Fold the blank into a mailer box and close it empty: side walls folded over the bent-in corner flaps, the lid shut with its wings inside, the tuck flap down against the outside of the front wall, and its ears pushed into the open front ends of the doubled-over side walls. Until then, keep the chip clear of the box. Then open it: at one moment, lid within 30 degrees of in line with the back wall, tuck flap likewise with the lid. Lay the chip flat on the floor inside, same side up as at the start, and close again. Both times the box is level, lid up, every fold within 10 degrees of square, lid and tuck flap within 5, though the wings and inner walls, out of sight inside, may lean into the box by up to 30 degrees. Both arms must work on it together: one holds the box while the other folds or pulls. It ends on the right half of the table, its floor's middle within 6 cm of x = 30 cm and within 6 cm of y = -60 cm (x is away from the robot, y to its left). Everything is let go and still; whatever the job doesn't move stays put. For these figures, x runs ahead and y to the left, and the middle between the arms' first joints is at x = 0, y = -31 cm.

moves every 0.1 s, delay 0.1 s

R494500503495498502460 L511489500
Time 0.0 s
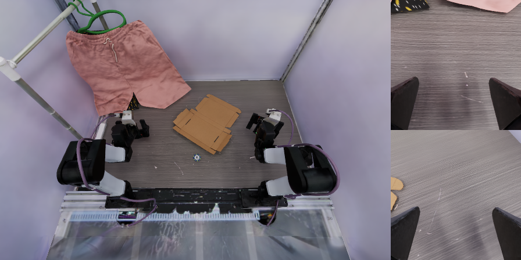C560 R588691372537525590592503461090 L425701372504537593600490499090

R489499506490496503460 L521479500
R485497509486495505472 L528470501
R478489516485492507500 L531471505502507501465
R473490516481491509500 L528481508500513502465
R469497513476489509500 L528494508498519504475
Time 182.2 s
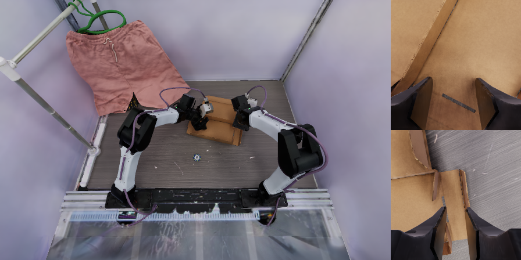C560 R559699369525584547591496458022 L514710379577561518524498403055

R489498511497507502500 L497513489494500502500
R490499509497506501500 L497513489494500502500
R491499508497505501500 L497513489494500502500
R492498508498504501500 L497513489494500502500
R492498509499502500500 L497513489494500502500
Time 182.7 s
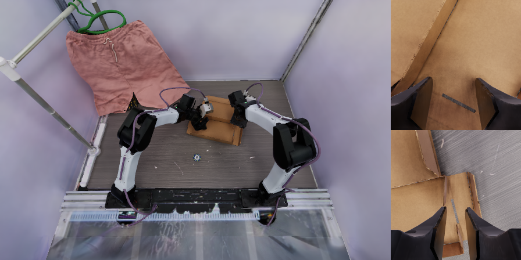C560 R557699373526586543588497453022 L514710379577561518524498403055

R493497510501500500500 L497513489494500502500
R493497509 L497513489494500502500
R494497508 L497513489494500502500
R494497508 L497513489494500502500
R494497508 L497513489494500502500
R494497508 L497513489494500502500
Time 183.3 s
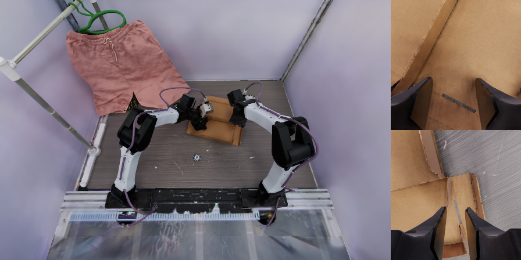C560 R556699373526586543588497453022 L514710379577561518524498403055

R496498506 L497513489494500502500
R498499503 L497513489494500502500
L497513489494500502500
L497513489494500502500
L497513489494500502500
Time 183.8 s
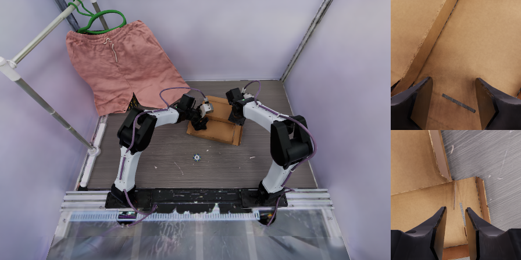C560 R555698375526586545589497454022 L514710379577561518524498403055

L497513489494500502500
L497513489494500502500
L497513489494500502500
L497513489494500502500
L497513489494500502500
R499506502501501500500 L497513489494500502500
R498512505502502501500 L497513489494500502500
R498518506502502501500 L497513489494500502500
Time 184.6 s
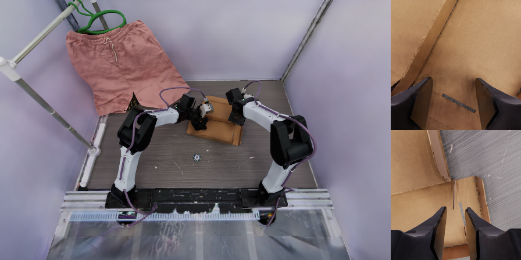C560 R555699375527586544588497453022 L514710379577561518524498403055

R498521506502502501500 L497513489494500502500
R499523504501502501500 L497513489494500502500
R500526501500502500500 L497513489494500502500
R501522497 L497513489494500502500
R502517494 L497513489494500502500
